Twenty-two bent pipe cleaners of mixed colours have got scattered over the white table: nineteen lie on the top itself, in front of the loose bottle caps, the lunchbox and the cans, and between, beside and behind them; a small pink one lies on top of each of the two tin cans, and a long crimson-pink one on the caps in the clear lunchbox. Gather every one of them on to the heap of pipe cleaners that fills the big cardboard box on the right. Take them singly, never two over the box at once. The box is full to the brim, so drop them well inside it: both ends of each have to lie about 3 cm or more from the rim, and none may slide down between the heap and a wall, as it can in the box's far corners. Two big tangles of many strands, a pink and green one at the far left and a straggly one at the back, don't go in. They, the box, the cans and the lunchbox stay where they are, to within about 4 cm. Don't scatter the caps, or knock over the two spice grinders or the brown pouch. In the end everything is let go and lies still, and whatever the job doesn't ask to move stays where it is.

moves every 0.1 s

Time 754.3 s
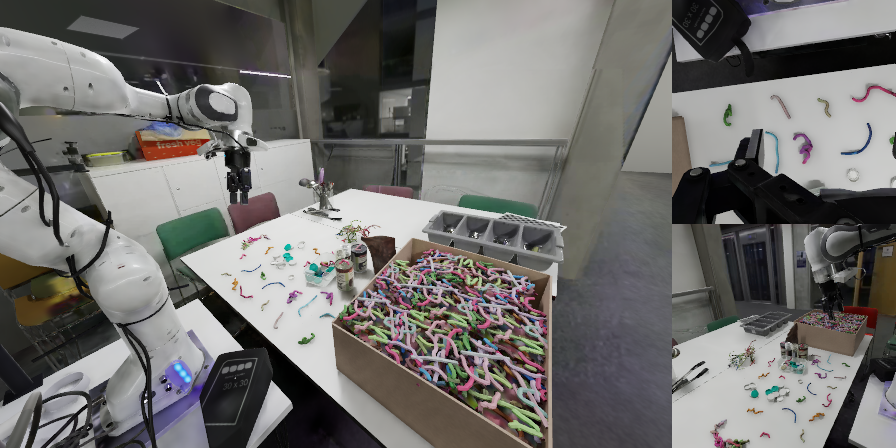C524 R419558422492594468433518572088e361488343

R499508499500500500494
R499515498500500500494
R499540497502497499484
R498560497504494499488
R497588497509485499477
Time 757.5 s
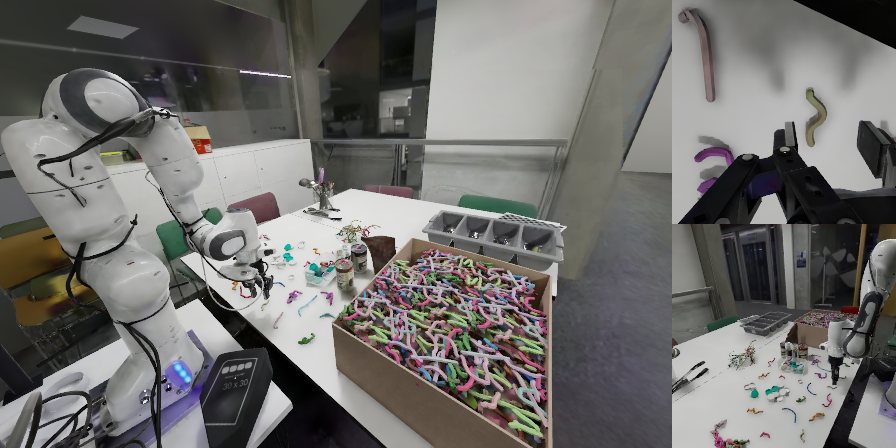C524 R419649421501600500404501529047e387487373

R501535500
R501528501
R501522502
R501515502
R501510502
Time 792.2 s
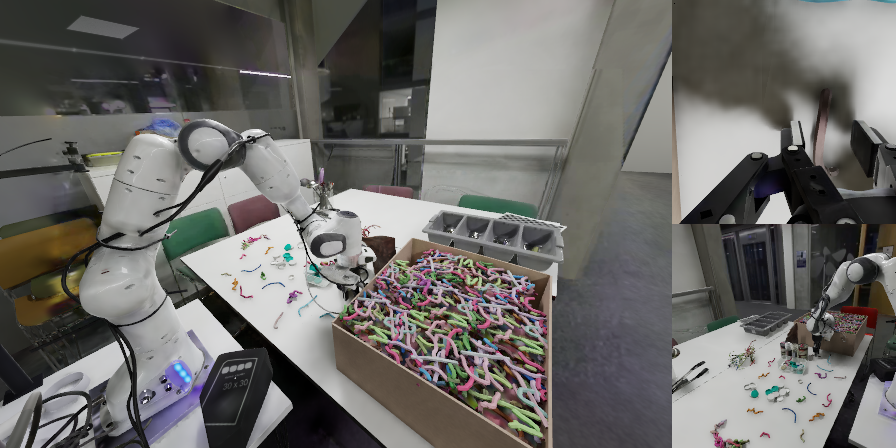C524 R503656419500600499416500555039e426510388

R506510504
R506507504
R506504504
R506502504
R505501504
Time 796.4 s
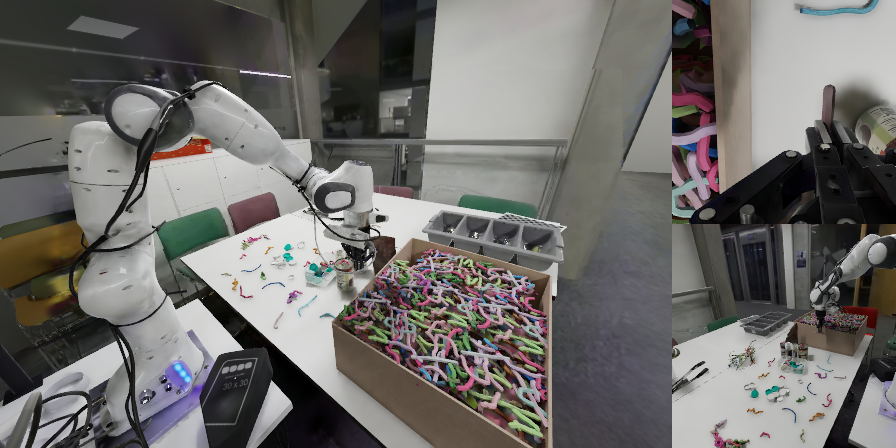C524 R511613410499600502420498560005e411494374

R512423428498512499495
R517439419497512499495
R520450414497510499495
R521471412497508499495
R522488413498507500495
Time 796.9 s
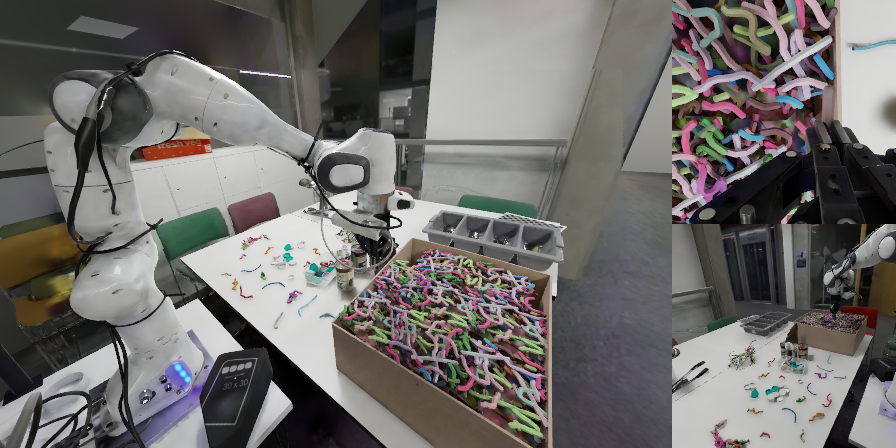C524 R521594381500600502429499571005e408491365

R519511424498506500495
R518529436498505501495
R514541458499504500495
R513546473499503499495
R510537487
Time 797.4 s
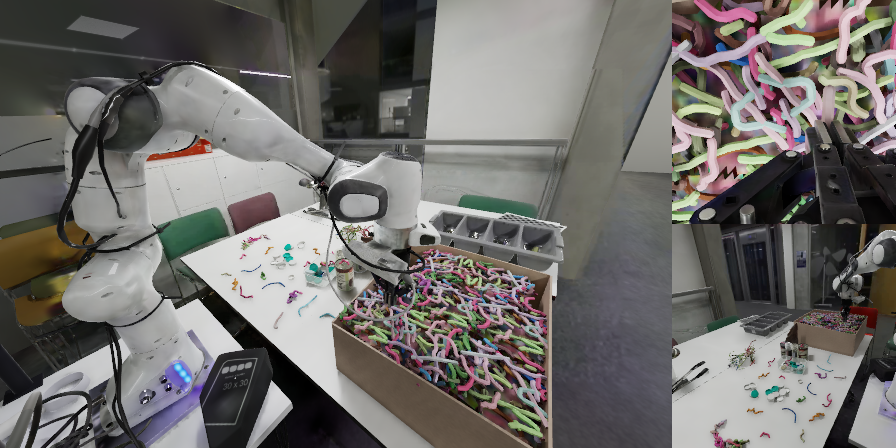C524 R525607360498600501433498574005e416495364

R507527493
R505511497499501497495
R503500498500501497495
R502493498500500496518
R502493498500500497518
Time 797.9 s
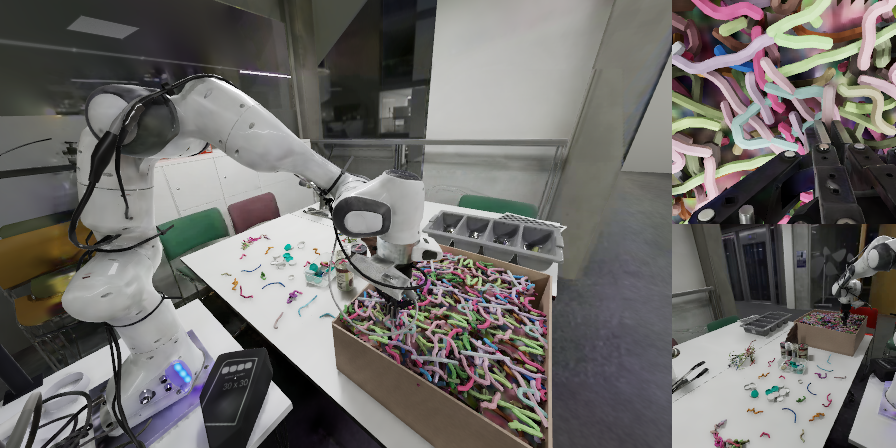C524 R526613360497600500433498574011e420497365

R502493498500501497516
R501494498500501497506
R500494498
R498495499
R496495499
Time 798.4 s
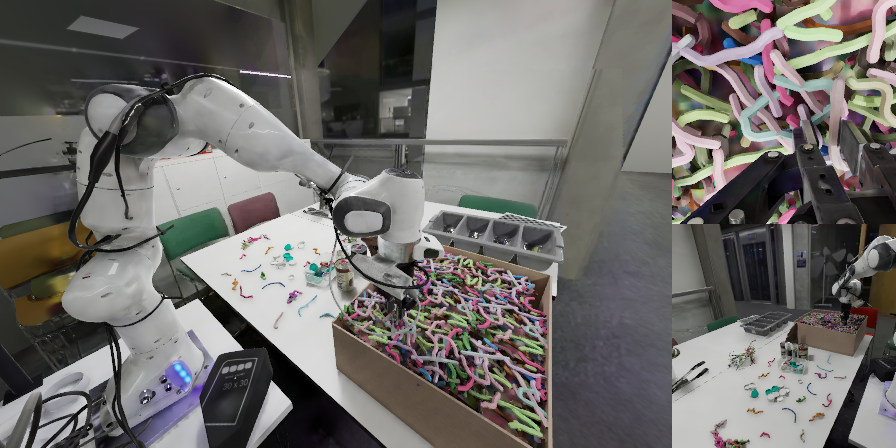C524 R528612359500600500433500574023e420497365

R495496500
R495497501
R496499501
R498500501
hold
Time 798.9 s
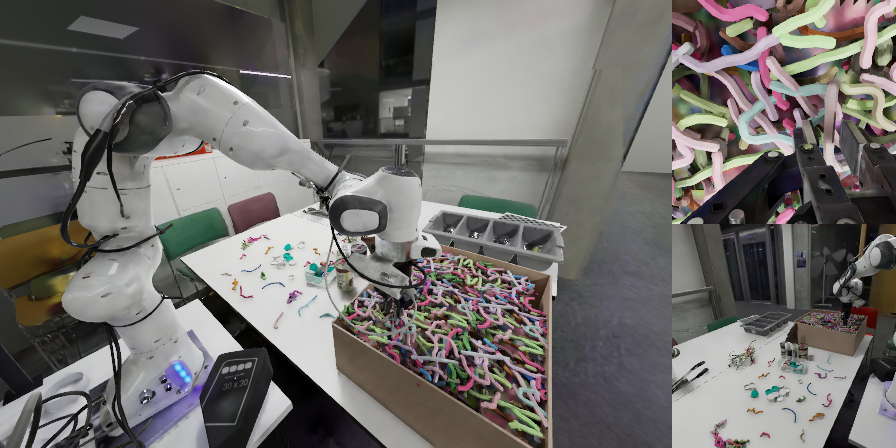C524 R527611359500600500433500575023e418496365

hold
hold
hold
hold
hold
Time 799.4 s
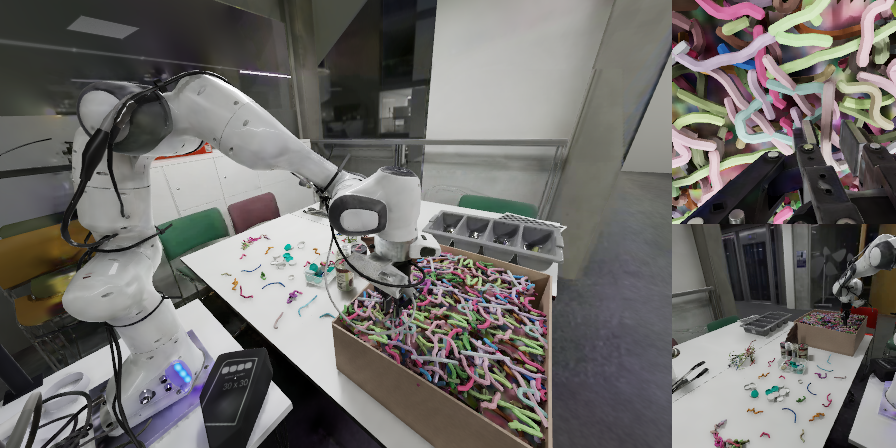C524 R527611359500600500434500575023e418496365

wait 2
R500494501
R500488503
R496475516499503500504
R492464527499506500500
R484461549499515501508
R476463565500522502500
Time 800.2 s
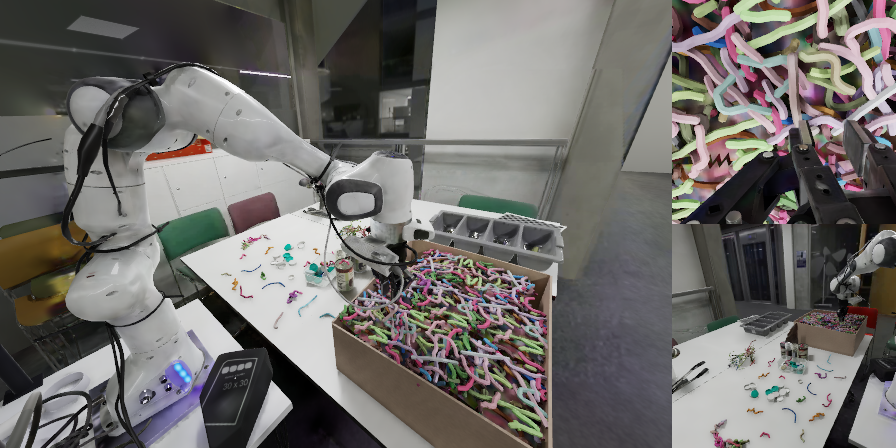C524 R526603369502600500441501581029e413494366

R470474577500531502507
R466486582500537503500
R465497579500542503508
R466503574499545503500
R468508571499546503500
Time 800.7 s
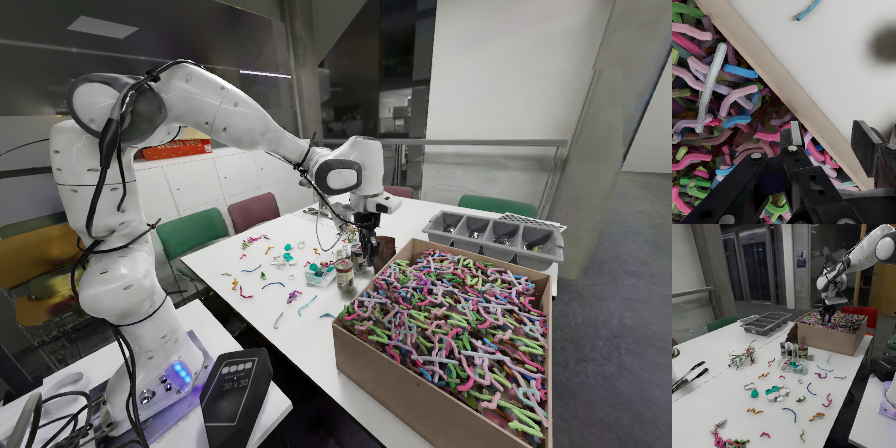C524 R516600401501600501488499599039e407492370

R471511570499546502500
R473516572499545501500
R475521575499544501500
R478527572498538501500
R481532569498531501500
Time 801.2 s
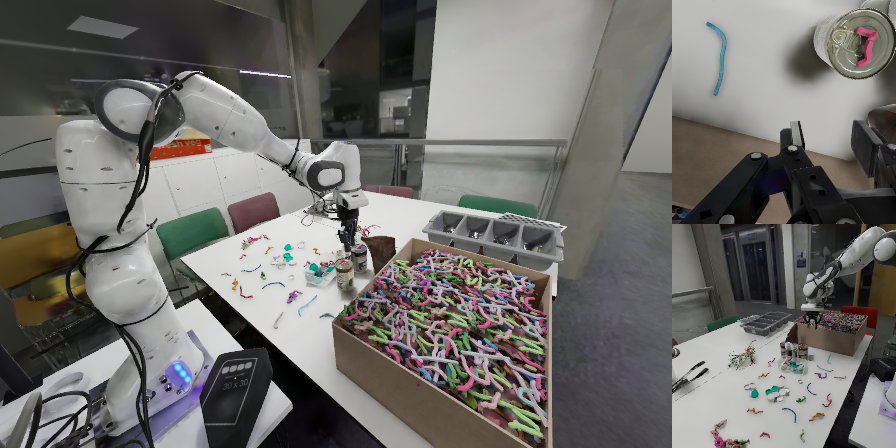C524 R503605430500600501541499591039e406493377

R488532558499522501500
R494531548499515501500
R500527533500509501500
R503523522500505501500
R505515513500503501500
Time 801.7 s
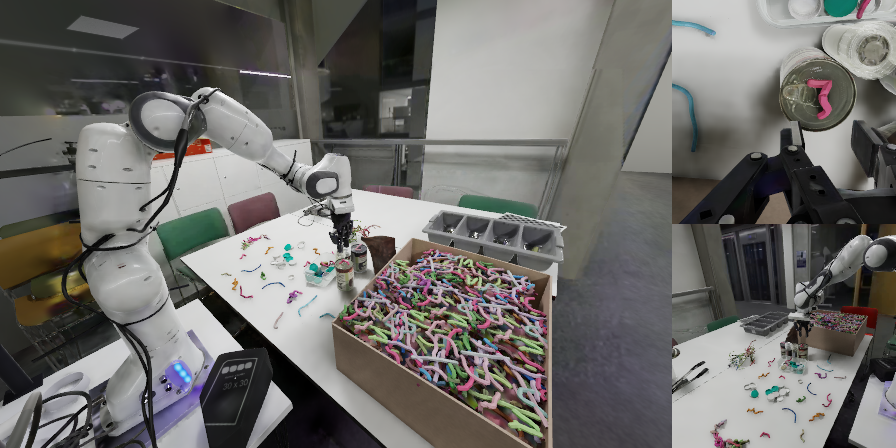C524 R499615444501600499555500583039e408497385

R505509508
R505504507
R504502506
R503502506
R503503506
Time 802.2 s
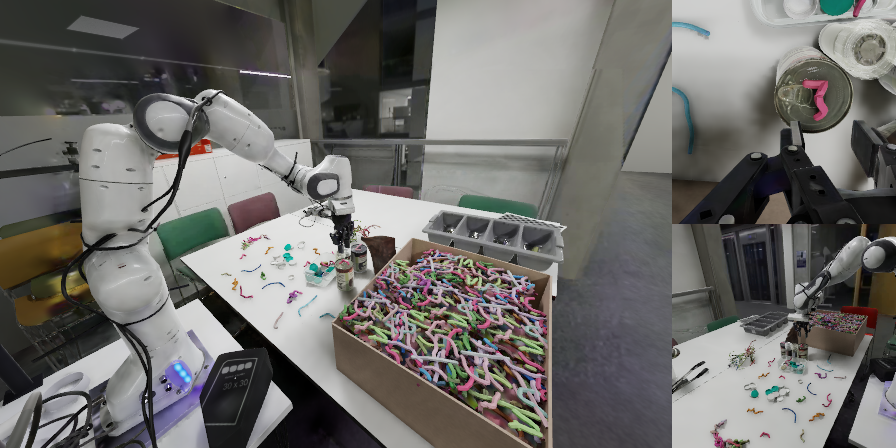C524 R500616445502600499556500583039e409497386

R502503505
R501503503
R500502501
hold
R499499498
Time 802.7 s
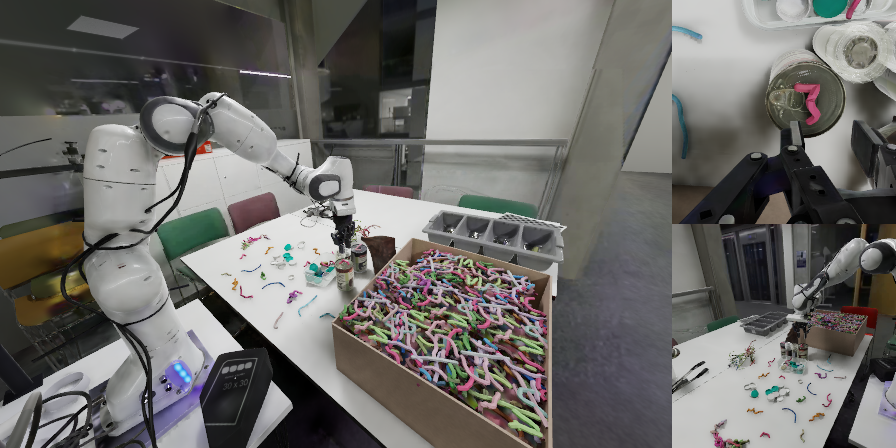C524 R500617446501600500557500582039e410499387

R499498498
R499498498
R498499499
R498499499
R498499499
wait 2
R499505499
R500511498501498500500
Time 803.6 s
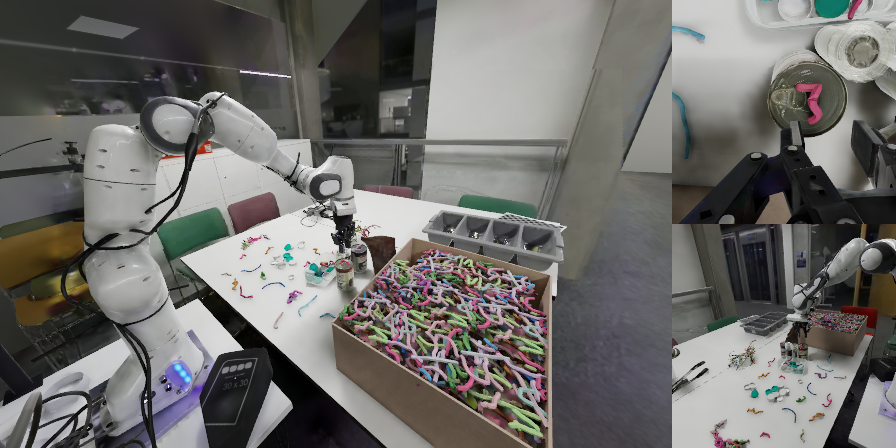C524 R500617446500600499557501582039e411499387

R501523498501494500500
R502534497501491500500
R504537498501493499500
R504536500501496498500
R504529501501498498500
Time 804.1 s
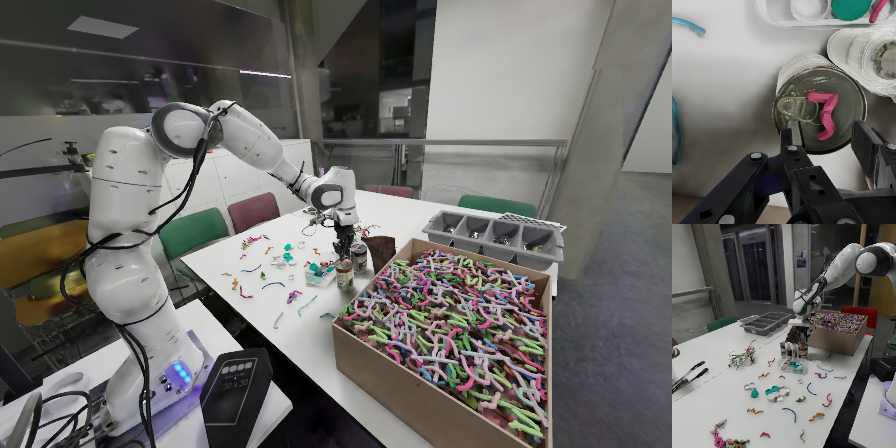C524 R500626445498600499551502586039e414501389

R504522502
R504515502
R504511501
R504508501
R504506501
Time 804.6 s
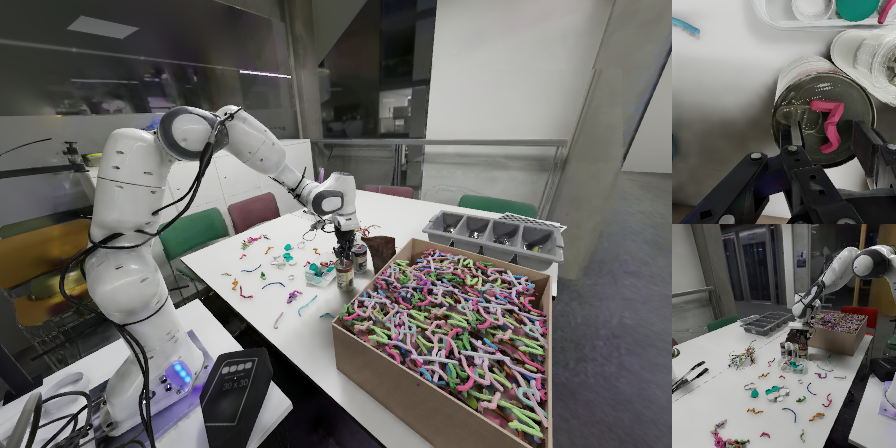C524 R500630445497600499550502587039e415503391

R504505501
R504505501
R502504501501500498461
R501503500500500499461
R500502500500500499465
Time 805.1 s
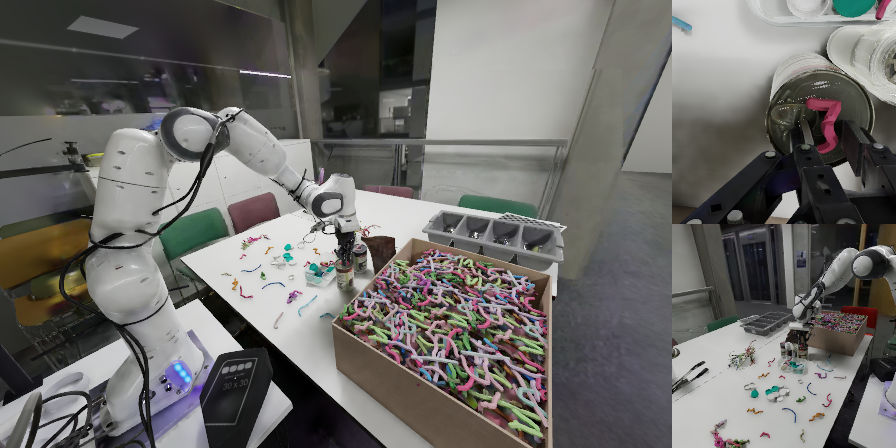C524 R501631445499600500550500587021e415503391

R500500500500500500475
R499500500500500500485
R499500499500500500495
R499499500500500500495
R499499500500500500495
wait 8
R500495499
R500490498
R501484495
R502479492
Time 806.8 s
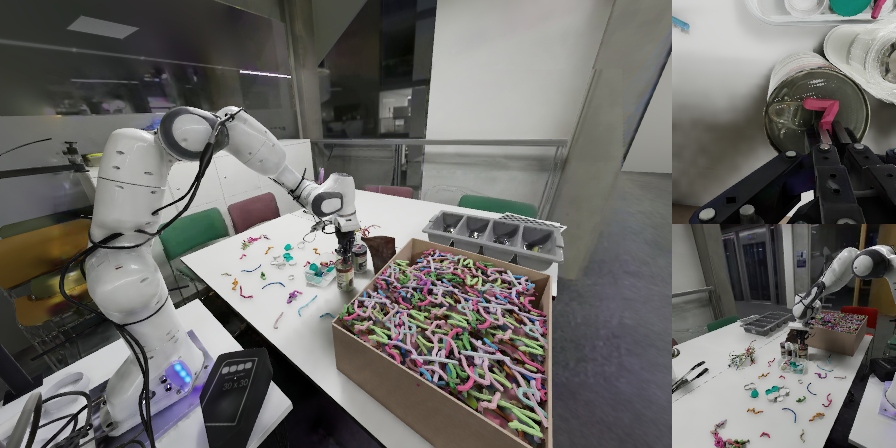C524 R501630446500600501550499587006e415503391

R503473485
R504469477
R508462463
R511458453
R516453436
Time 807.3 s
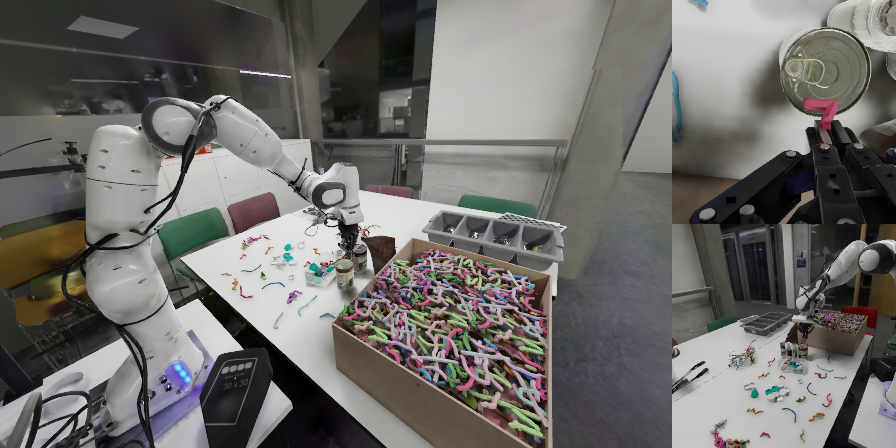C524 R505619438501600502551498586006e412499385

R519450424497499501495
R522452414497499501495
R523455409497499501495
R523461408498499502495
R523466408497499502495
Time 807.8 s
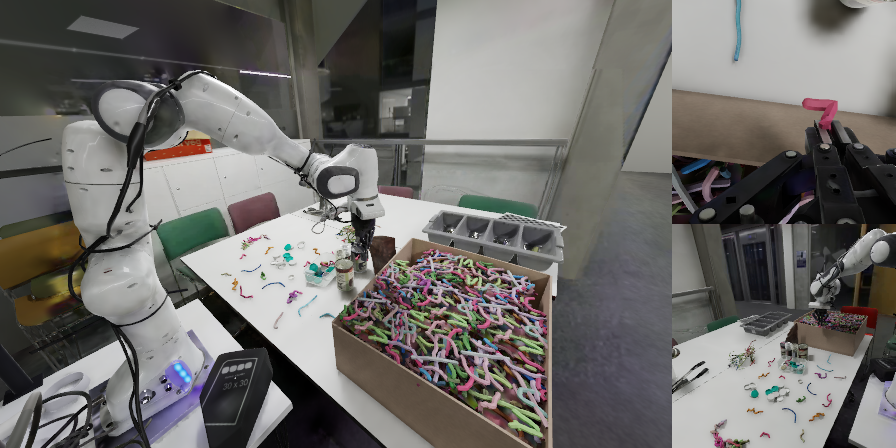C524 R516604407501600502551497586006e409493373

R525472408497499502495
R527476409497498502495
R530483409497498502495
R532490409497499502495
R532505416498499502495
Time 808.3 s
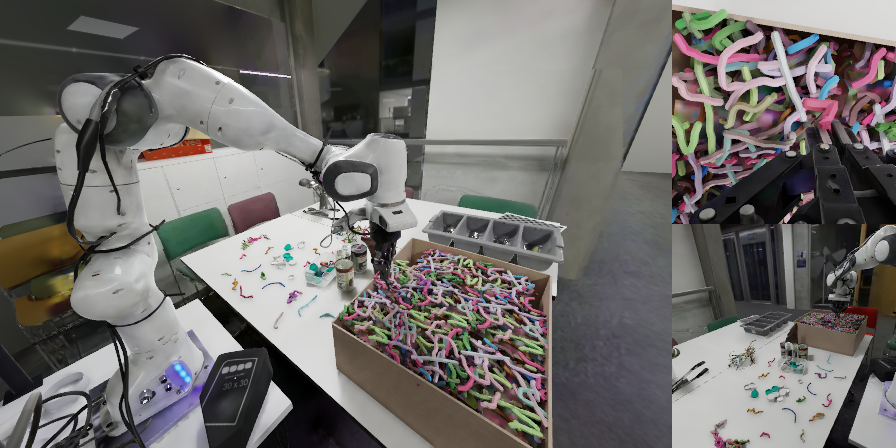C524 R526597372502600502550498586006e411493366

R533519423498499502495
R528533443498499503495
R525542460498499502495
R521538479
R518532490
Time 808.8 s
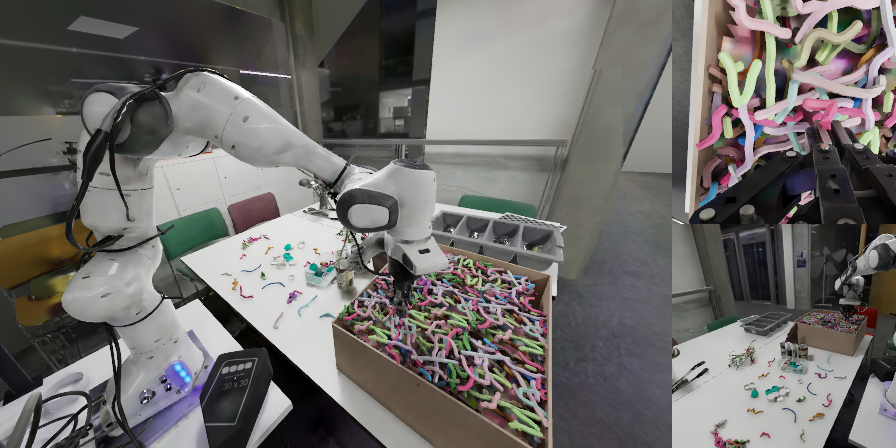C524 R531609353500600501550499587006e420497364

R515518496
R514507498
R513500498499500500518
R512497498499500500518
R511498498499500500516
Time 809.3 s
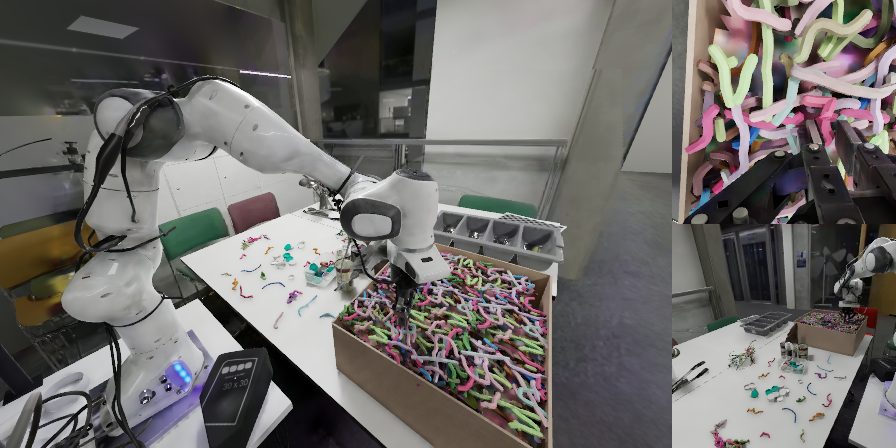C524 R533612353500600501549499587020e423499365

R509499498499500500507
R507500498
R505501498
R502501498
hold
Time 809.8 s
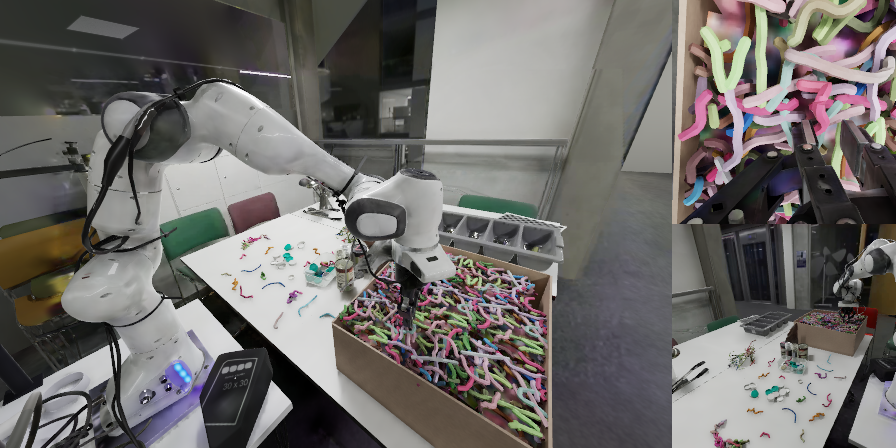C524 R535612353500600500549500587024e425500366

R498499500
R498498501
R498498501
R498499501
R498499501
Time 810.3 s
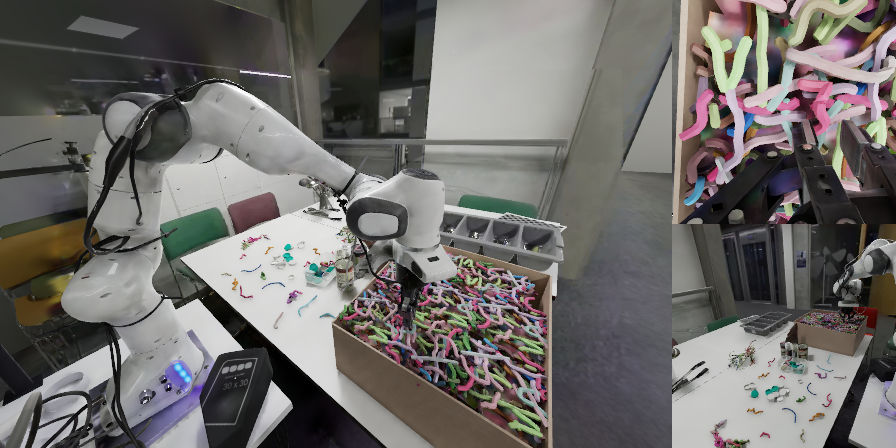C524 R535612353500600500549500587024e425501366

R498499500
R498499500
R498499500
R498499500
R498499500
hold
R498499500
R498499501
R498499501
R498499501
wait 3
R498493502
R497486503
R490472511
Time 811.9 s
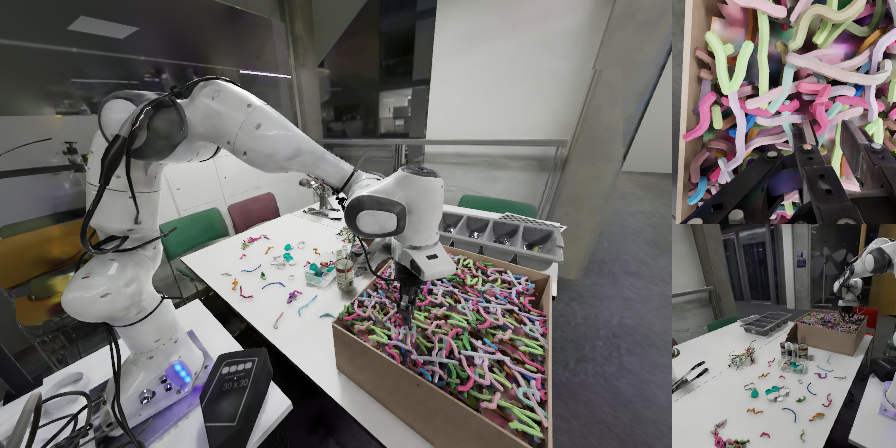C524 R534610353500600501549500587024e423499365

R483461519500501500500
R467458535499502500507
R453461548498502500507
R440476559498503500508
R432489564498504500500
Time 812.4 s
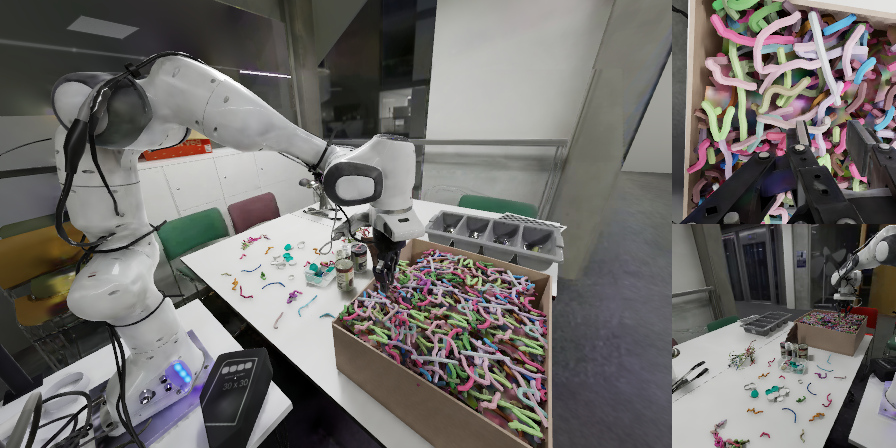C524 R522597369499600502552499586033e410492364

R429507564498505500505
R431520562498505499500
R438535557498505497500
R444546553498505496500
R452559545498505496500
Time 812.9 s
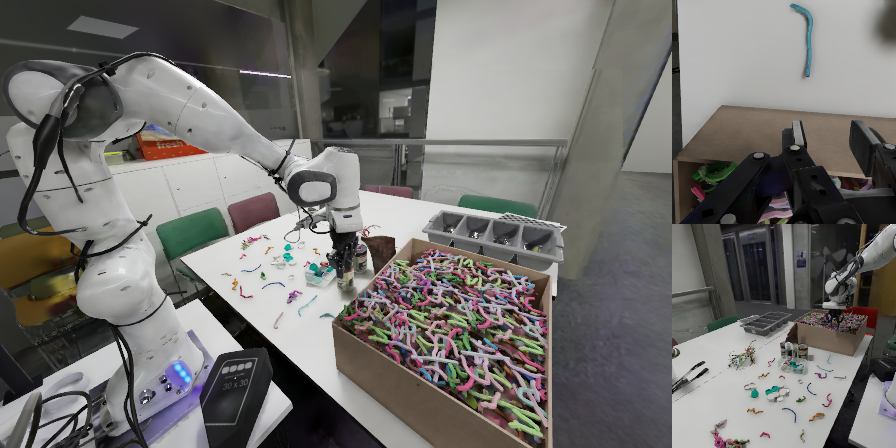C524 R496606394497600502557500582037e396487362

R460568539498504496500
R473574528498503497500
R484579520498503497500
R497573511499503498500
R505567506
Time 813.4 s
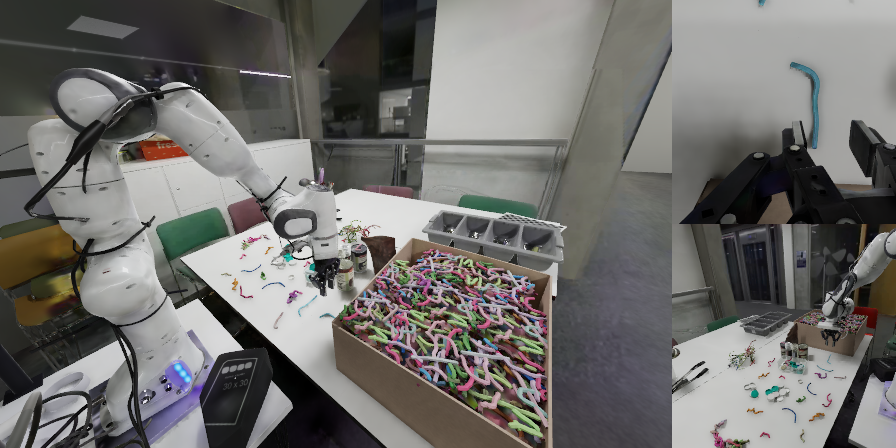C524 R483631403498600500559501581037e401489369

R510552504
R512539503
R513524503
R514513503
R514506503
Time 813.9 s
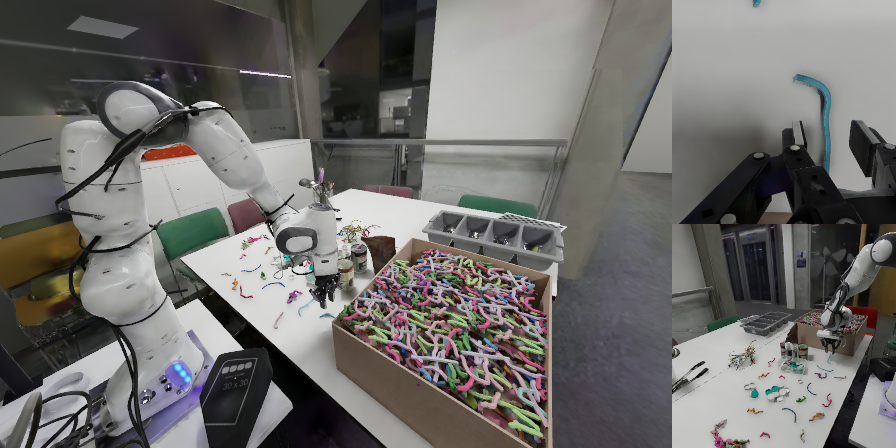C524 R483642403498600500561502579037e409493375

R514504503
R513504503
R511505502
R508505501
R505504500
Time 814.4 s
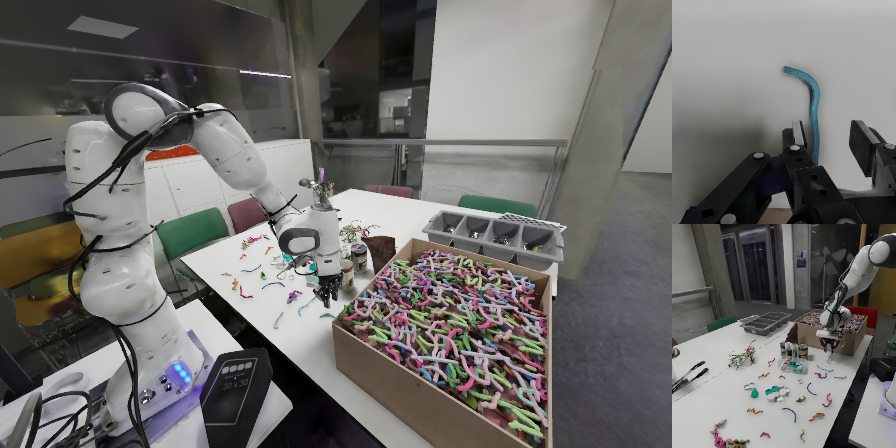C524 R486643404499600500560500580037e410494376

R502502499
hold
R499498499
R499498499
R499498499
R499498500
R499498500
R498498500
R498498500
R498498500
R498504500
R498510500
R498522500
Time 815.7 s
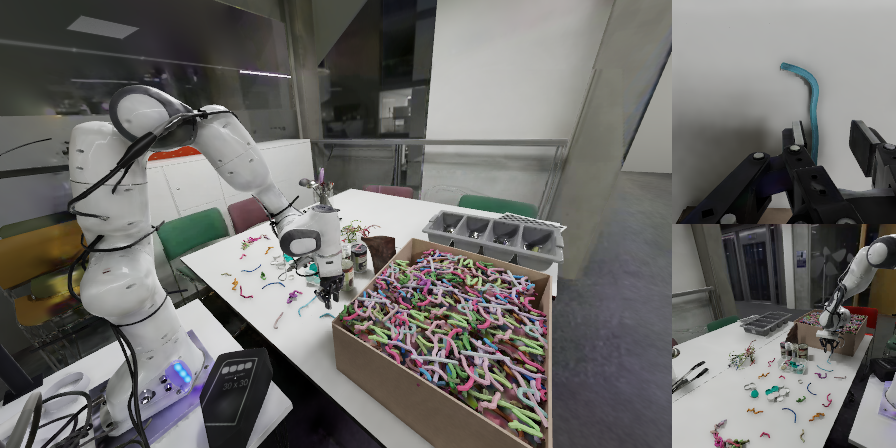C524 R486644403500600500560500580037e412495377

R497534499
R497539500
R498540500
R499533500
R502526500
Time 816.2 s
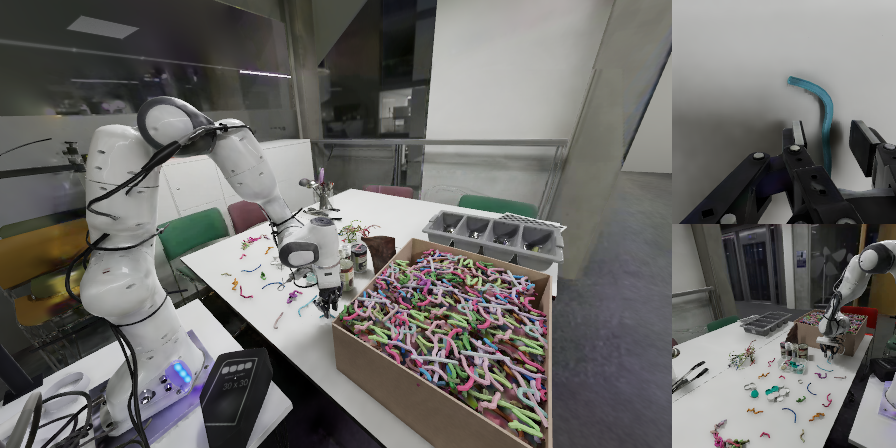C524 R485654403500600500560500580037e417500381

R504518501
R505514501
R504510501
R503509501
R503507501
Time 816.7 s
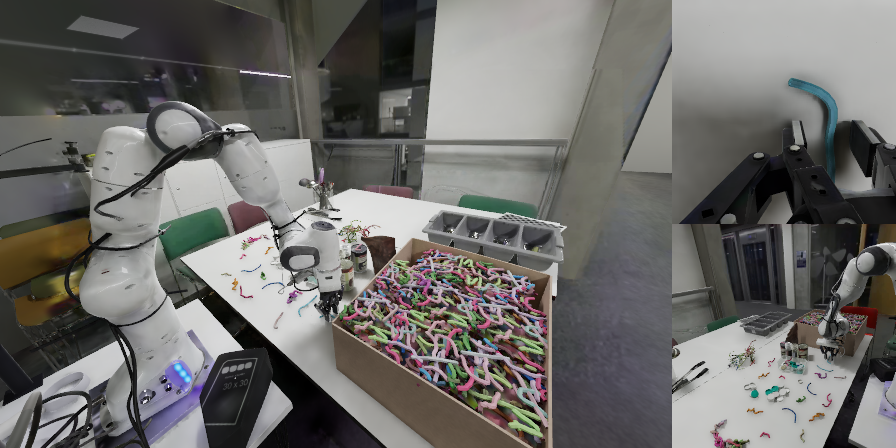C524 R485657403500600499560500580037e419501383

R503507502
R503507502501499500464
R502507502501499500464
R502507501500500500468
R501505500500500500477
